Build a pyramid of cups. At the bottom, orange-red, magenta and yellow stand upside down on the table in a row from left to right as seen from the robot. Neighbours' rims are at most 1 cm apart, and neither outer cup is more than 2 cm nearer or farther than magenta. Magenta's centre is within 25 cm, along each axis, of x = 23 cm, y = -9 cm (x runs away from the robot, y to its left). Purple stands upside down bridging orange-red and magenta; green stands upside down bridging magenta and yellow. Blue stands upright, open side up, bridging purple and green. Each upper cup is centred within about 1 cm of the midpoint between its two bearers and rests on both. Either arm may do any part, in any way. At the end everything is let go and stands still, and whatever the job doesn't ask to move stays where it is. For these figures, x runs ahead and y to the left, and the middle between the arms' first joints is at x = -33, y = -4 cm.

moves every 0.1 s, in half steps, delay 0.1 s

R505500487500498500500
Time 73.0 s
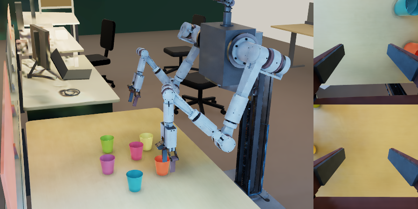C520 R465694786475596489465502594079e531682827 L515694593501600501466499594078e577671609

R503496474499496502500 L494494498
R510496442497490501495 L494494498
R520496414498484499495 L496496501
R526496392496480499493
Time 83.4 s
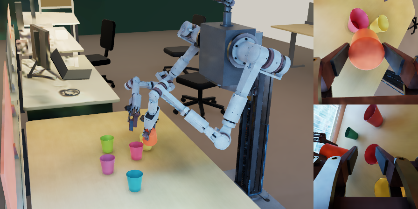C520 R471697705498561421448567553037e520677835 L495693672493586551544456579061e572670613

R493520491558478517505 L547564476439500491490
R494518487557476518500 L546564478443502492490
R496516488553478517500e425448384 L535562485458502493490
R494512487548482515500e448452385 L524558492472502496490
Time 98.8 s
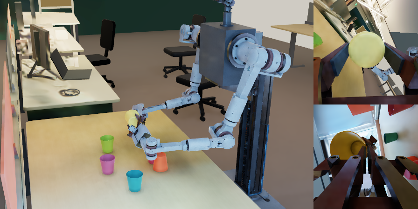C520 R473687700494493400522597492003e562687804 L472678691469487594556418507061e582678632

R499500502500500500529 L502502501500500500491
R499500502500500500529 L500500500500500500491
R502500507500500500523 L501500496
R502500513500500500506 L502500490
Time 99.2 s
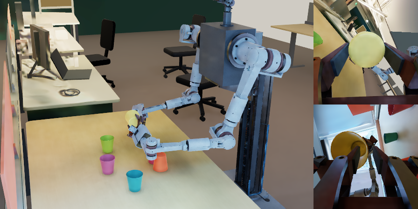C520 R473687700494493400522597491028e562687804 L472679691470488595556418508061e582679631

R495504532508498503500 L507502481492500499490e511502464
R490506545512496507500 L512502472486500497490e519502454
R474506544527490514500 L518506492470500495490
R463506533537486520500 L520506516456500493490
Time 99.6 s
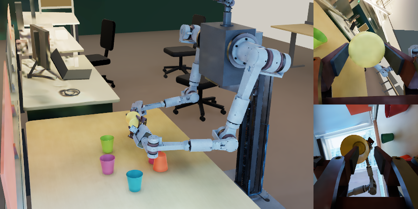C520 R472688707497500400520598499031e558687809 L474679687469497595555418515061e584679625

R447504528547484528505 L528510535443502492490
R443510522555480530505 L527516542437502492490
R437510522556480533505 L529520542435502491490
R436512524552482532500 L531526543438502490490
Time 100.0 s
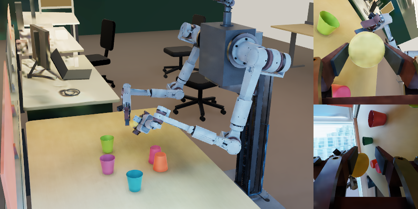C520 R460691713507541409495591541035e531683819 L480684695471545584547430553061e583678619

R439520523554480532500 L531536539437502492490e445480518
R437522522554480532500e386446480 L529542536437502492490e435474534
R437524522555480530505e398444470 L529546538438502490490
R438524520555480530505 L529554536435502491490
